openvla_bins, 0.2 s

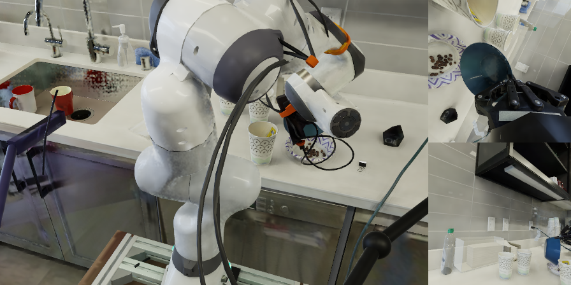R 262 -144 1195, -3 -30 95, -38 -88 -29, 4. Camera 790, -1 -81 -58

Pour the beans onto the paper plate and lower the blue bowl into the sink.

119 107 122 127 129 120 0
